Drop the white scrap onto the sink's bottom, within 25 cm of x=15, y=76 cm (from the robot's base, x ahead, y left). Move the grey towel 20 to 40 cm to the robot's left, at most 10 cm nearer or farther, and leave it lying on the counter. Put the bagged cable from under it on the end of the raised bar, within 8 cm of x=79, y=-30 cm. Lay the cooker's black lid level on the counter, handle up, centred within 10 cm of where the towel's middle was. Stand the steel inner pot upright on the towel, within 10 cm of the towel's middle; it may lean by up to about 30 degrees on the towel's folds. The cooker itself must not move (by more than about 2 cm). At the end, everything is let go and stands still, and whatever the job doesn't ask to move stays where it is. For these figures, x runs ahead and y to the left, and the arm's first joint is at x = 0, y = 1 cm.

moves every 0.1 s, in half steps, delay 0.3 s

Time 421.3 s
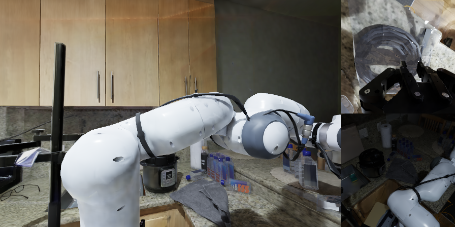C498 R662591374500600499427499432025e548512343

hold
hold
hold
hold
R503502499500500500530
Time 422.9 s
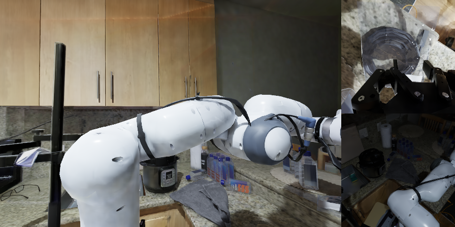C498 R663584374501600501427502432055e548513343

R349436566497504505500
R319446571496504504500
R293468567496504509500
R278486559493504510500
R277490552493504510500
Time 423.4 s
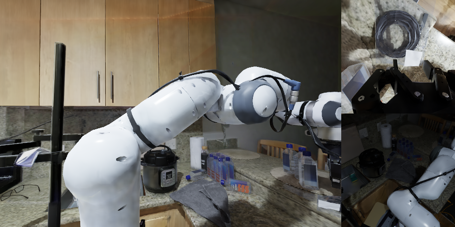C498 R657568385504600503428505431055e542490345

R287478550495504506500
R301462550
R307454551
R311452551
R315456553
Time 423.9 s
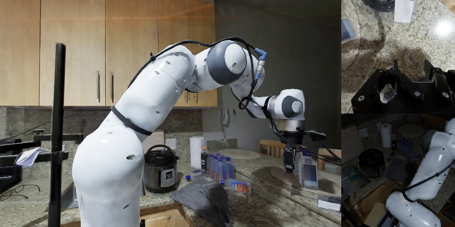C498 R625561403498600501428500431055e524465348

R318458552497504496500
R319460553497504496500
R324460553498504495500
R327462552498504495500
R327462550498504495500
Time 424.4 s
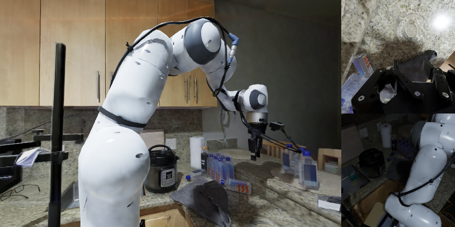C498 R600553417498600501427499431055e510453348

R330464549498502495500
R333466549497500496500
R335470549497494496500
R335474549497492496500
R336480550495488497500
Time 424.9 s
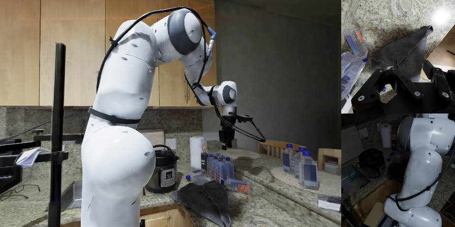C498 R573544434498600501428500431055e497446347

R338482551495484497500
R343486551494478499500
R348488554493474496500
R354490559493470496500
R360490566493466496500
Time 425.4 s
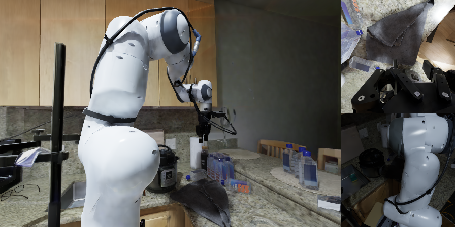C498 R545538451499600503435502424055e488443348

R365498574492460494500
R370504581492456494500
R374510587492452494500
R377512591494448495500
R381512591494448495500
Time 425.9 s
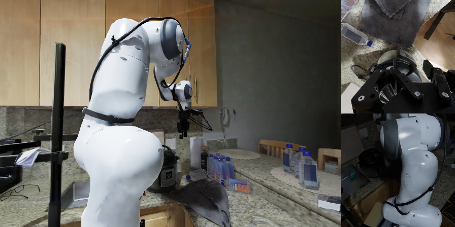C498 R516533469498600503455502411055e485445354

R386512591494448495500
R400510580494454495500
R412508570494460495500
R434508552496468496500
R450506538496476496500
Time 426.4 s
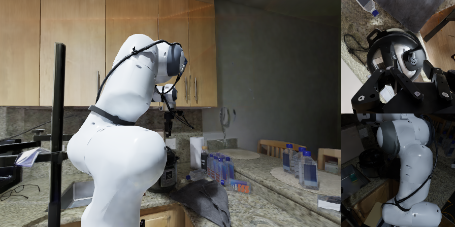C498 R495534485498600503481502402055e486451365

R468504520496484494500
R481502506496490494500
R486500497496492494500
R487500491496492494500
R486500488496494494500
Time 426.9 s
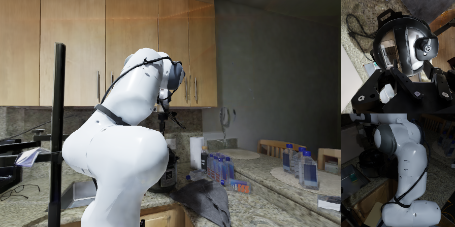C498 R485535496497600502496502400055e486458375

R486502488496494491500
R487502491496496494500
R490502493498498495500
R496500496
R500500496
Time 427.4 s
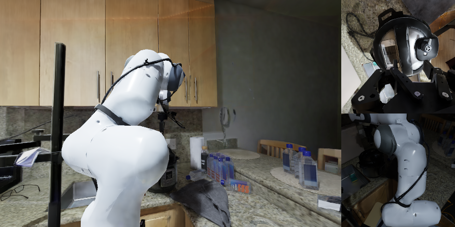C498 R484535495499600500499500400055e486459376

R503500495
R503500495
R502500496
R502500496
R502500496
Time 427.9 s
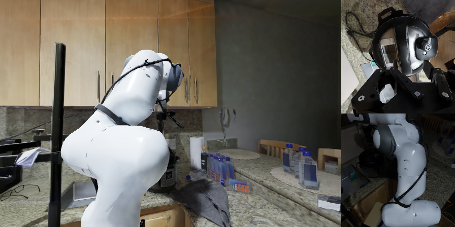C498 R483535495500600500500500400055e485459376

R502500496
R502500496
R502500496
R502500496
R502500496
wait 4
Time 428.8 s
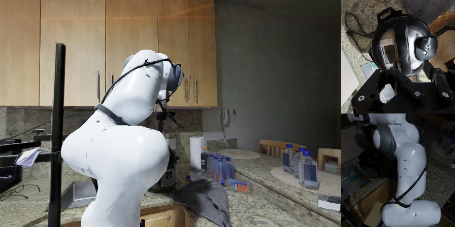C498 R483535495500600500499500400055e485459376

hold
hold
hold
hold
R494512504500492500510
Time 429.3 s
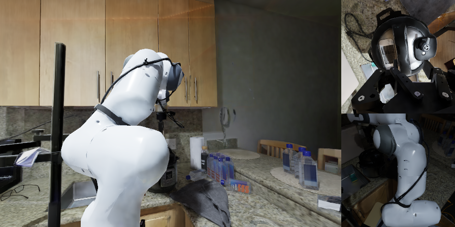C498 R484535494500600500499500400055e485459375

R488526505500486500510
R480546508502474501507
R473562513502466501500
R475568514502470501500
R479568516502476501500
R486566515503484504500
